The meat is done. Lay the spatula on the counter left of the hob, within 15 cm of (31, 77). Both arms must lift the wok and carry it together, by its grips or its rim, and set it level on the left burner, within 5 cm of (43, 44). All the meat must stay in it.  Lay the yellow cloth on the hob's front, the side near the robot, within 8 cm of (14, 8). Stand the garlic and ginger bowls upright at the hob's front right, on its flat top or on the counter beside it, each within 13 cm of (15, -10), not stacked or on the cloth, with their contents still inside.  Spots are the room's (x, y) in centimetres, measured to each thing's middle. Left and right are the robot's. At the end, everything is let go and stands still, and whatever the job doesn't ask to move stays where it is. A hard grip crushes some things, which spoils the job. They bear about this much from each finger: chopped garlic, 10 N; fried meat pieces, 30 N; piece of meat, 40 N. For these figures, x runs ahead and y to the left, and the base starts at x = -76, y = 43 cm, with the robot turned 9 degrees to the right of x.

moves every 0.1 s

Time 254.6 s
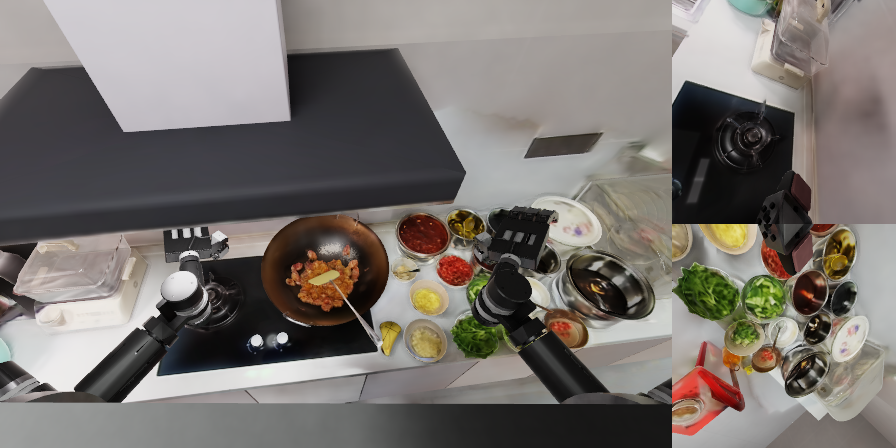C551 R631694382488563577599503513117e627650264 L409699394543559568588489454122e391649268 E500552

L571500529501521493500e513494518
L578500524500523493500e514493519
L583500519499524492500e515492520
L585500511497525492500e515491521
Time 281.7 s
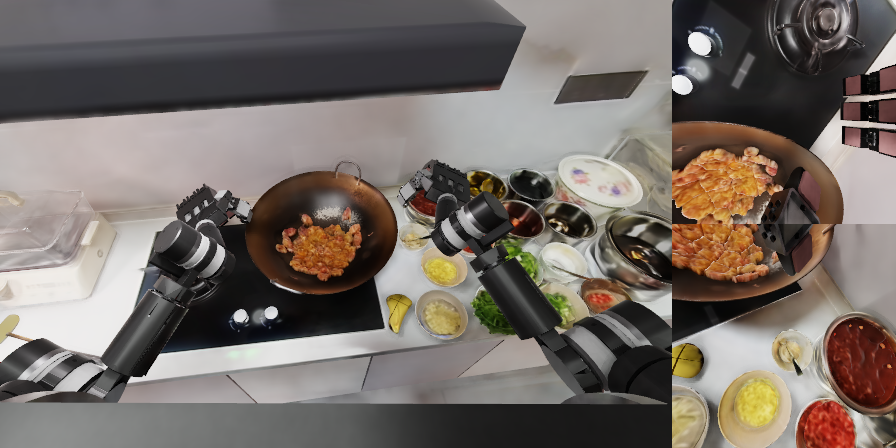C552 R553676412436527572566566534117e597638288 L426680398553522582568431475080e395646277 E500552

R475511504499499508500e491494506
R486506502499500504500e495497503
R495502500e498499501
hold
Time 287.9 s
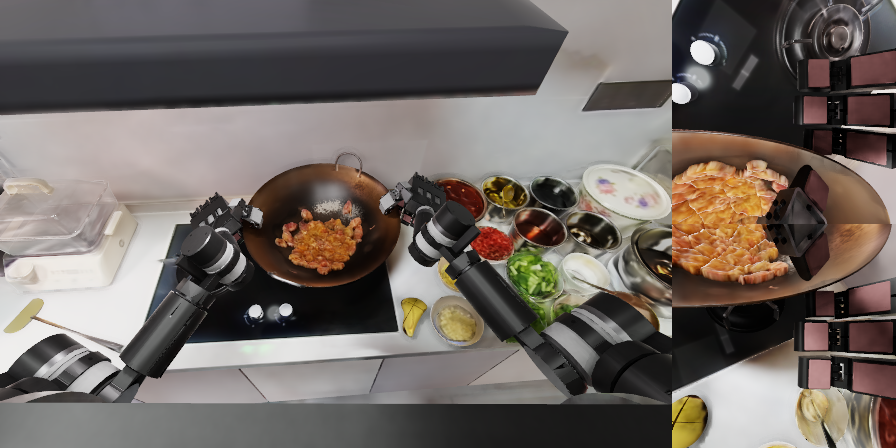C552 R536687408433523571561571535009e585638286 L430689394551522583568430477008e398647274 E500552

B502514525
B502513525
B502513525
B502513525
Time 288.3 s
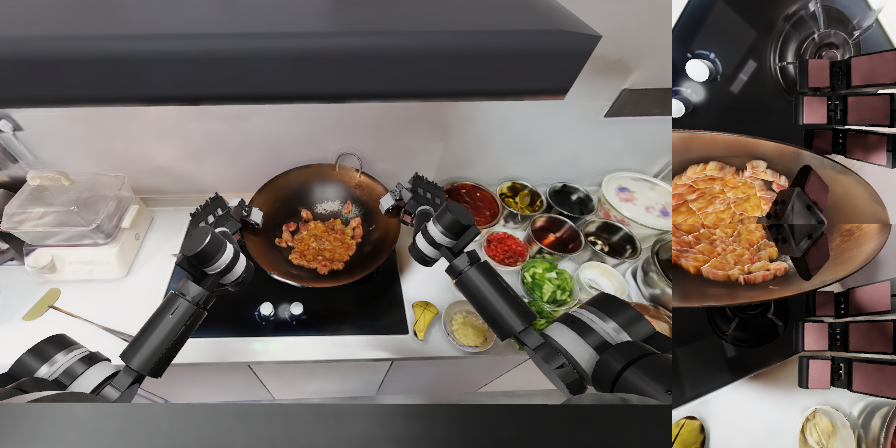C552 R541690403433523570561571536009e591641282 L435692389550522583568430478008e403650269 E500552

B502513525
B502514525
B502514525
B502514525
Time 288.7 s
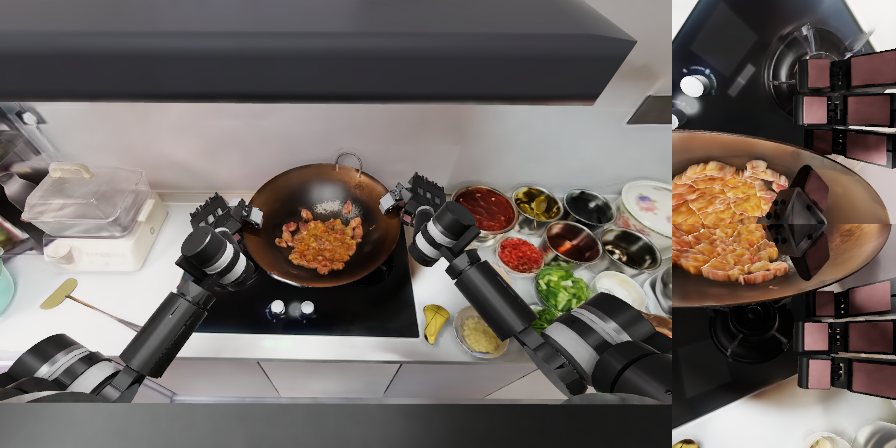C551 R544686410432523570561571536009e594637289 L437688395550522584568430478008e407646275 E500552

B502513525
B502513525
B501513525
B501513525
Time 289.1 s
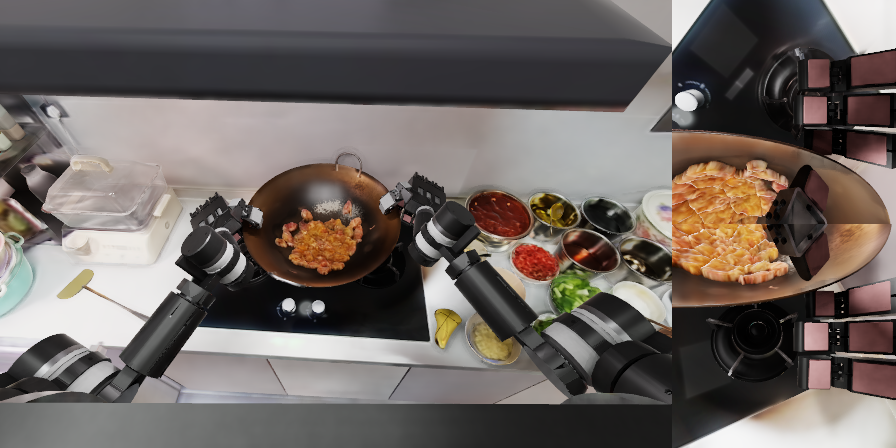C552 R542687410432523570561571536009e592638289 L435689395550522584568430478008e405647274 E500552

B501514525
B501513525
B501513525
B501513525
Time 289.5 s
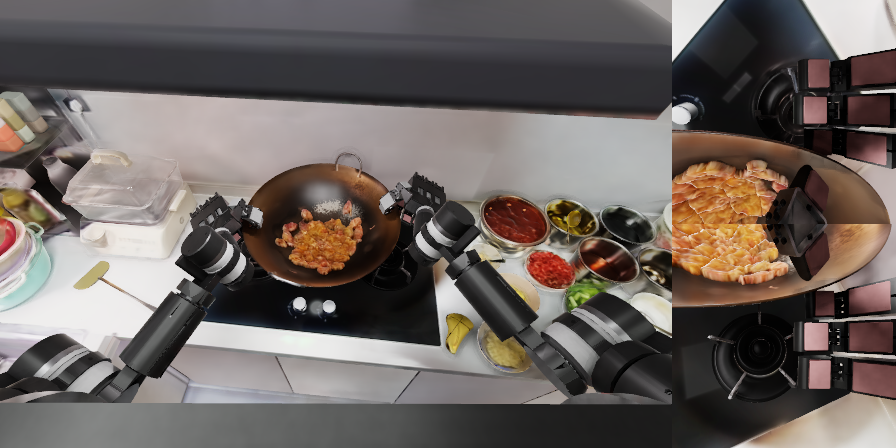C552 R541684408432523569561571537009e593636288 L435686393549522584568430478008e405644272 E500552

B501513525
B501514524
B501514524
B500514525
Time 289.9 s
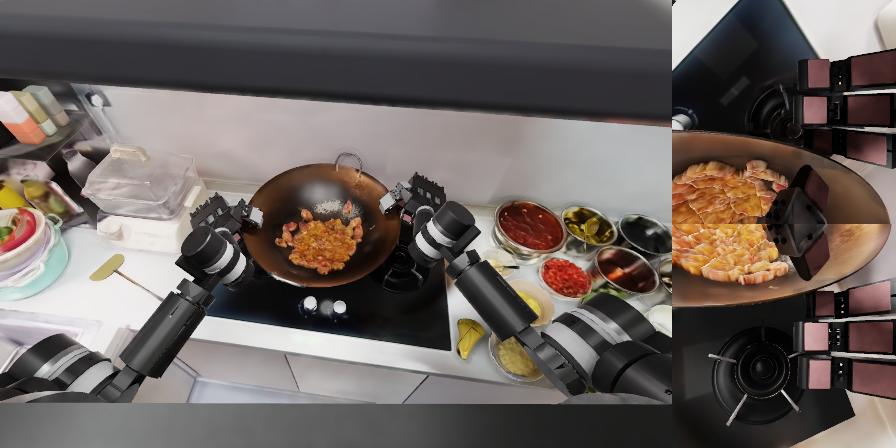C551 R543683409432523570561571536009e593634288 L436685394550522584568430478008e406643274 E500552

B500514525
B500513525
B499513525
B499513525
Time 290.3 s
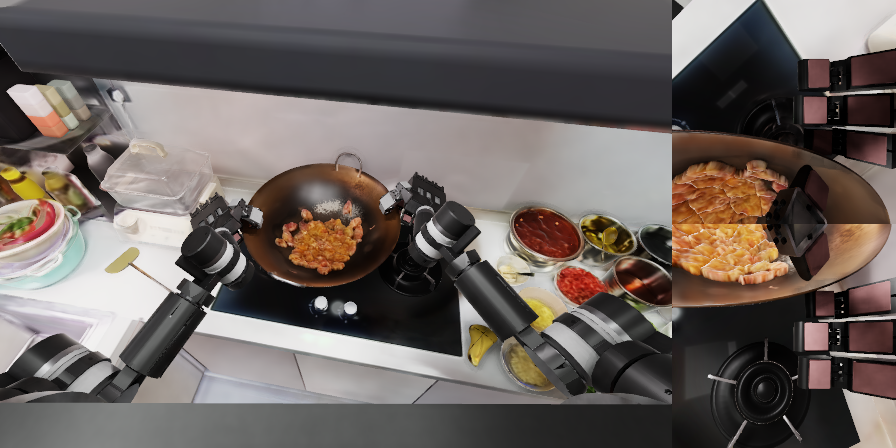C552 R540685408432523570561571536009e591637287 L433687393550522584568430478008e403645273 E500552

B499514525
B499514525
B499514525
B498514525
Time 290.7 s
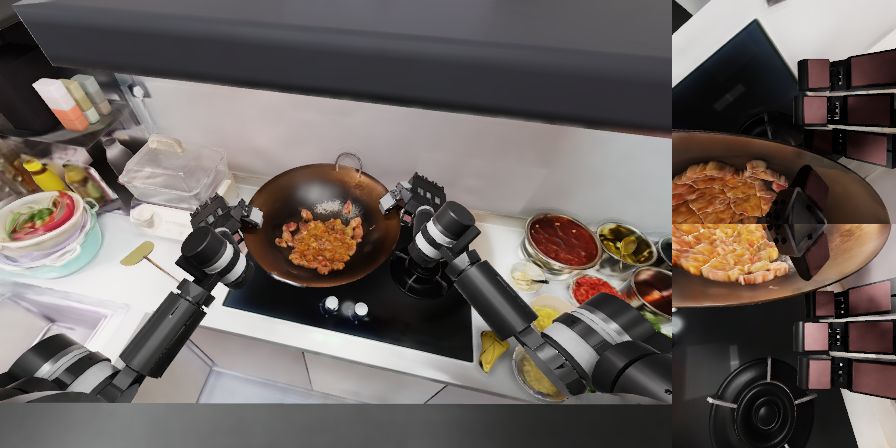C551 R539683411433523571561571535009e588635289 L433685398551522583568430477008e400643278 E500552

B498514525
B498514525
B499514524
B499513525
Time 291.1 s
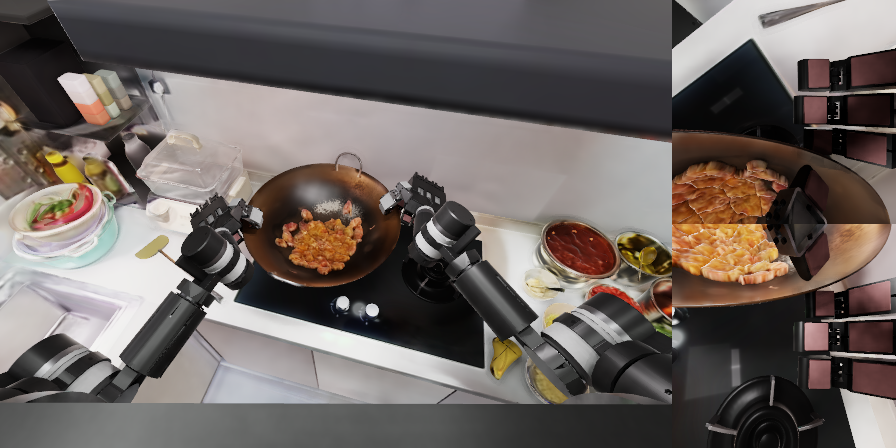C552 R540685411433523570561571536009e590636290 L434687396550522584568430478008e402645276 E500552

B499513524
B499513525
B499514525
B499514525
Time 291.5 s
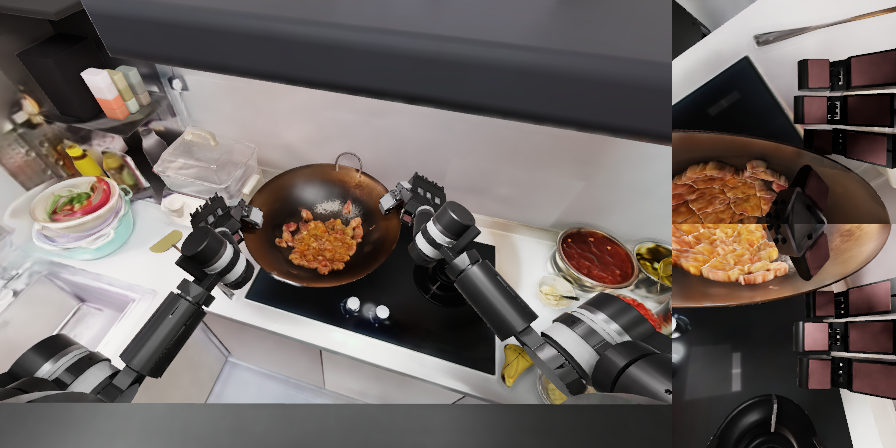C551 R540685409432523569561571537009e592637288 L434687393549522584568430478008e405645273 E500552

B499511519
B499508513
B499505508
B499504505
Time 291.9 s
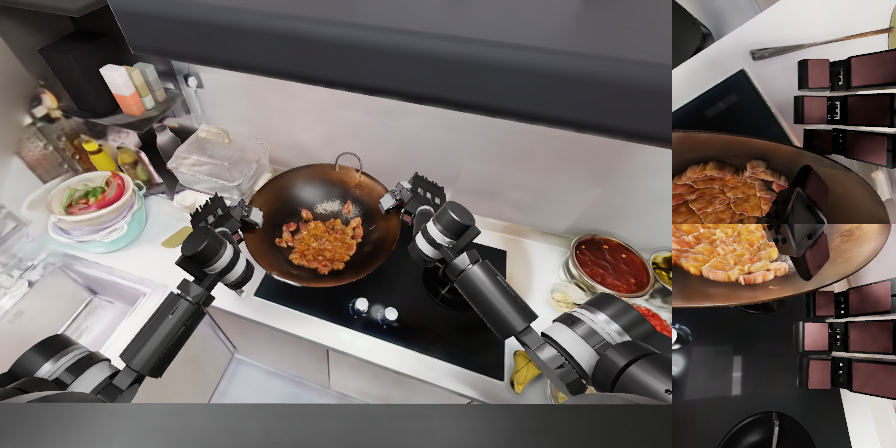C551 R544684409433523570561571536009e594635288 L437686395551522583568430477008e406644275 E500552

hold
hold
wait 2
R502502505 L502502505
R503505510 L504504510
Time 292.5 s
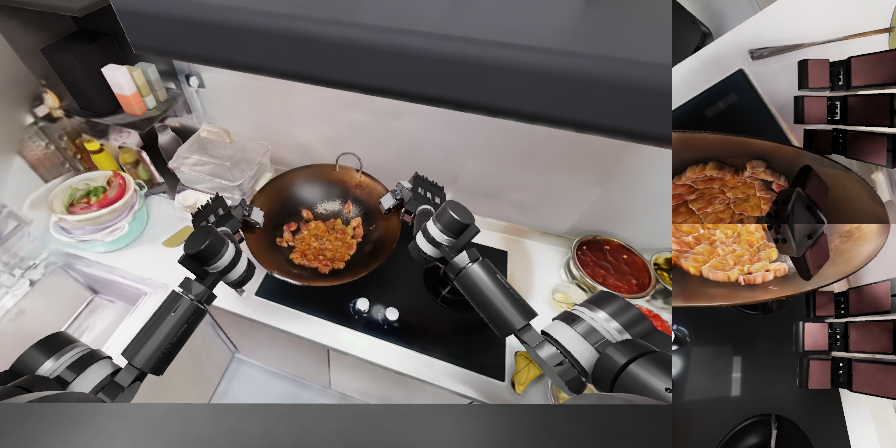C551 R545685411433523571561571536009e593635288 L438687396551522583568430477008e406643276 E500552

R502503506 L502501507
R502502506 L502501507
R504505510 L504504510499500501500
R503503507 L503502507
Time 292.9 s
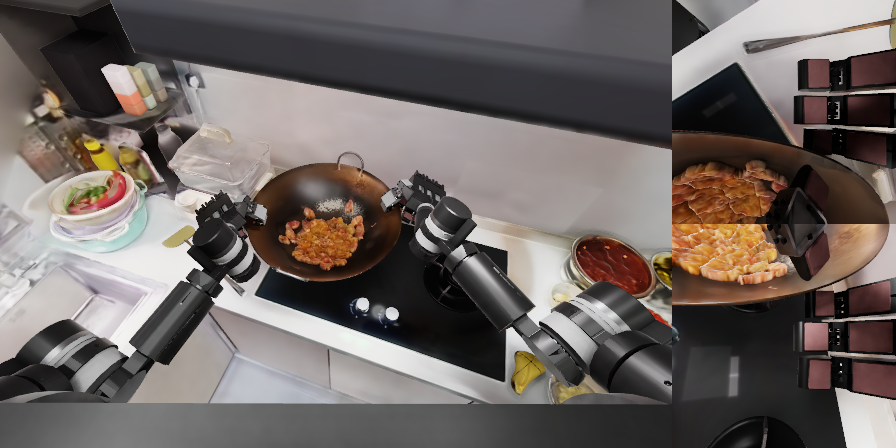C551 R546686414433523571561571536009e593632291 L439688400550523583568430478008e409640280 E500552

R502502507 L503501507
R503505510 L504503510
R503503506 L503501507
R503502506 L503502507
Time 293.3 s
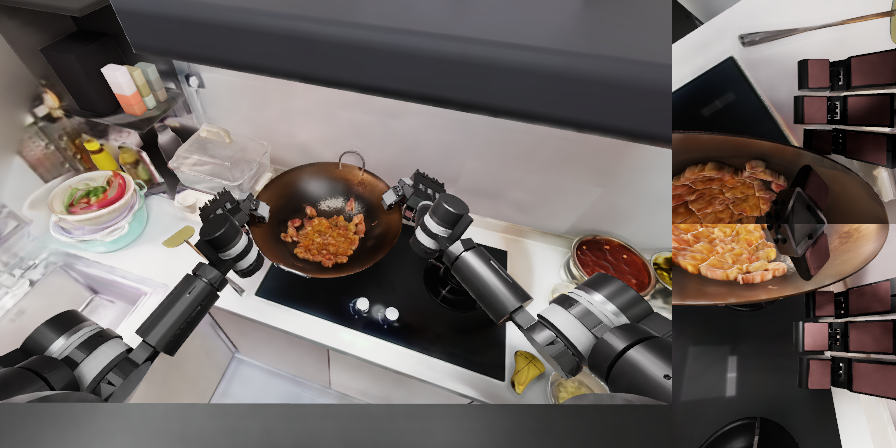C551 R547688417433523571561571536009e591630294 L440689403550523583568430478008e411638283 E500552

R503505510499500501500 L504504510
R502502507 L502501507
R502502506 L502502506
R502507507 L503506507
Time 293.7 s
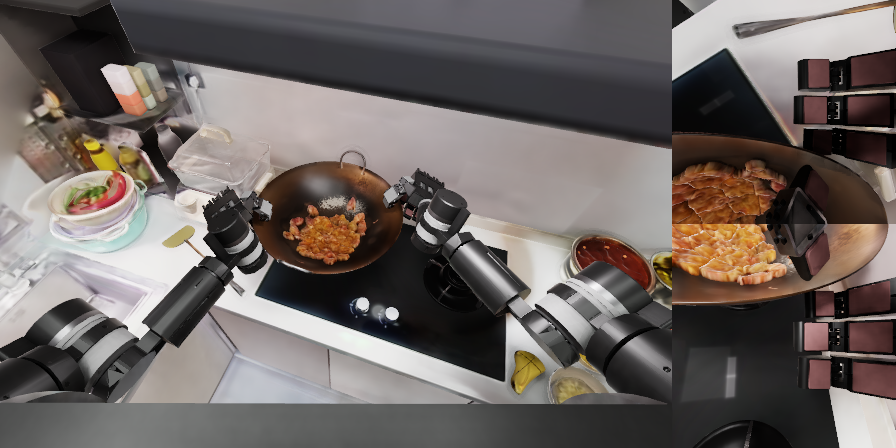C551 R548690420433522570560572535009e590626297 L442691406550523583568430478008e413635286 E500552

R501510504 L502509505
R500512501 L501512502
R500506501500500499515 L500506500500501501516
R500500500500500499515 L500500500500501501516
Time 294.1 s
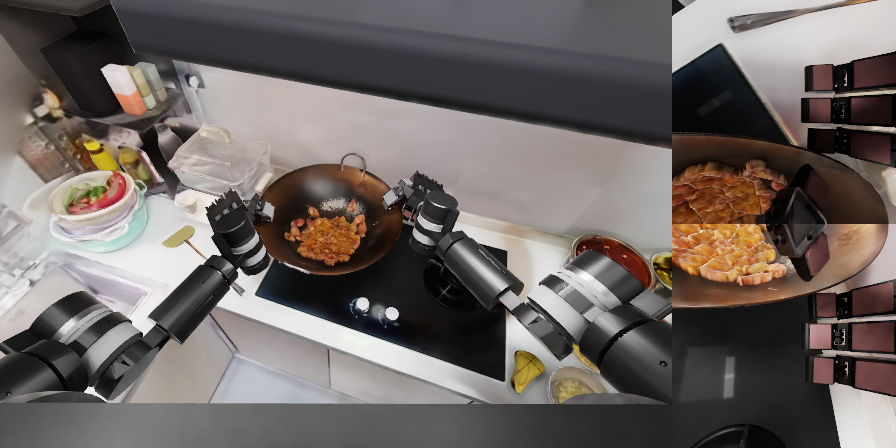C551 R548693421433522570561571535022e586624299 L442694407551523583568431477022e414634287 E500552

hold
hold
hold
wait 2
R500500500500500500515 L500500500500500500515
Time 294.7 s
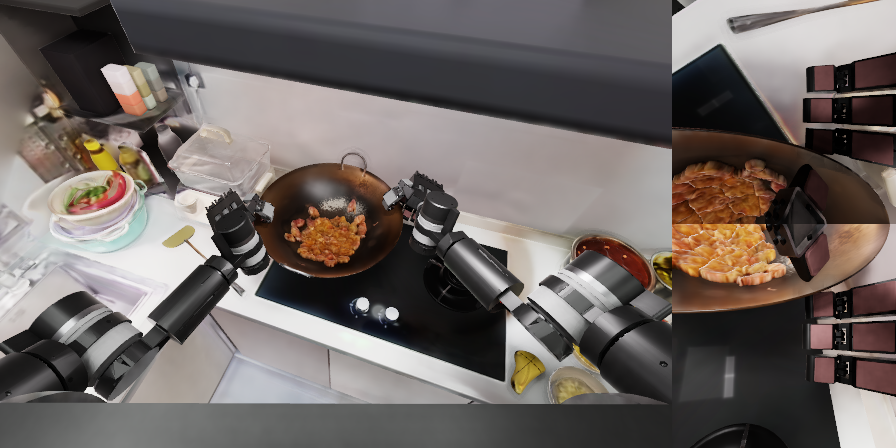C551 R548693421433523571561571535029e587624298 L442694407551523583569431477029e414634287 E500552

R500500500500500500515 L500500500500500500515
hold
hold
hold
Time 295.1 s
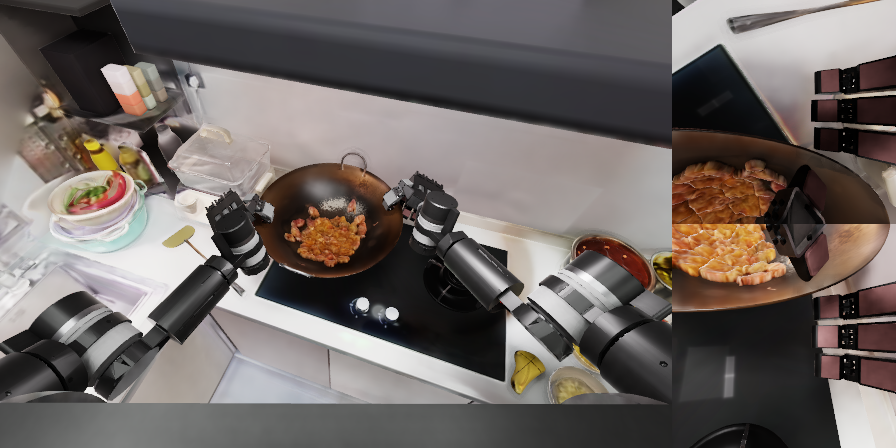C551 R549693421433523571561571535037e587624298 L442695407551523583569431477037e414634287 E500552

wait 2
R499497500500500500515 L501496500500500500515
R498493500500500500515 L502493500500500500515
R500490500500500501508 L499490500500500500508
R503488501 L496488500
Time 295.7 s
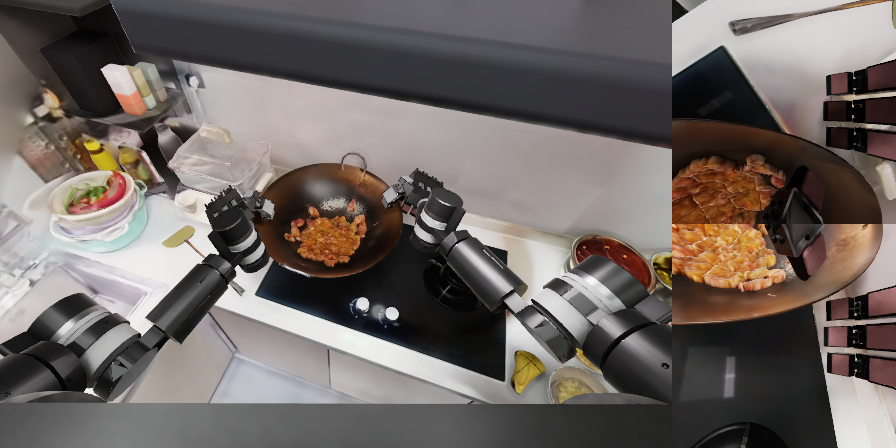C551 R548691421433523570561571535056e588625298 L442692407551524583569431477056e414634287 E500552

R503493501 L497493500
R504493500 L497493499e491501502
R505489500 L495489499e489503501
R504493501e501503496 L496492500
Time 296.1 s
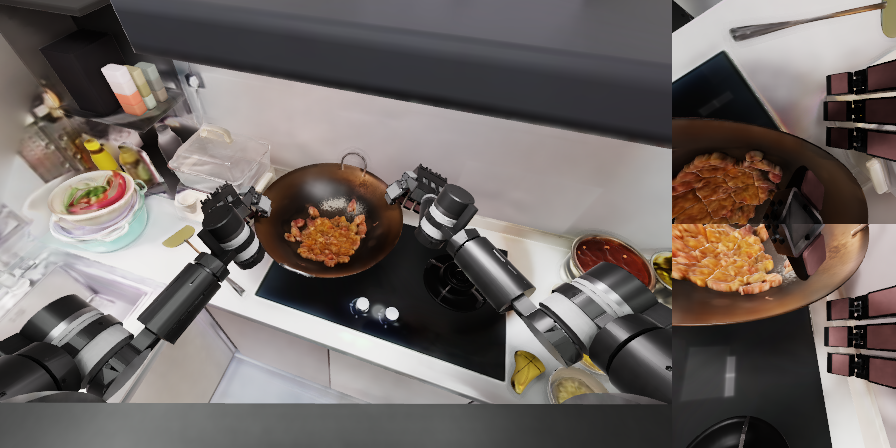C551 R550686421433522570561571535057e592627297 L441687407551524583569431477056e410636287 E500552

R504492501e500503496 L496493499
R504489500 L495489499
R504492501 L496492500
R504492501500500500506 L496492500500499499506
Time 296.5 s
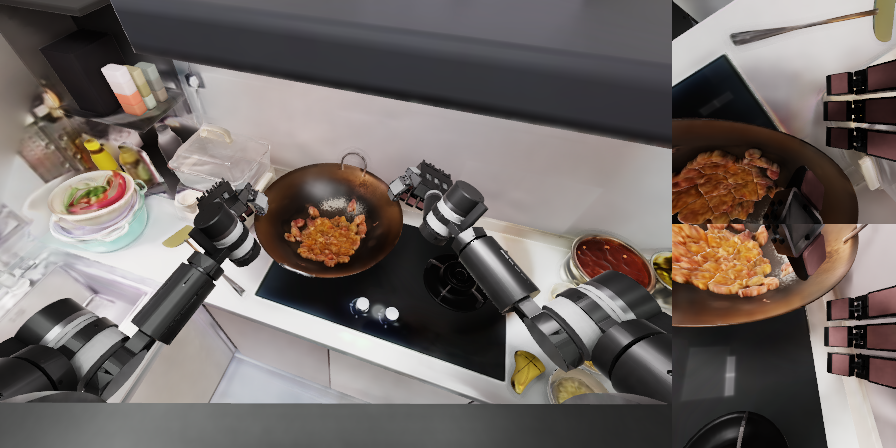C551 R552682422433523570561571535059e593628296 L439683407551523583569431477059e408637286 E500552

R505489500500500500506 L495489499500499500506
R503492500 L497492500
R503492501 L497492500
R504489501 L495489499
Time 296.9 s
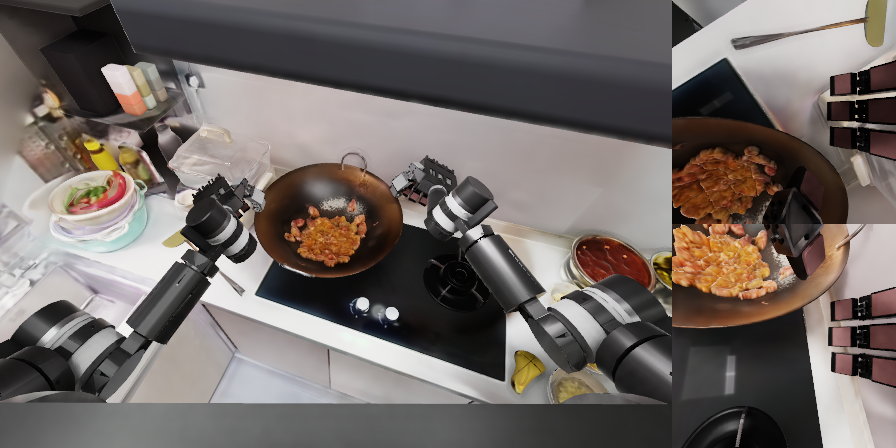C551 R553678422433523570561571535062e595629295 L437679407550524583569431478062e407637286 E500552

R503492500 L497492500
R503492500 L497492500
R504489501 L495488499
R503492501 L497492499
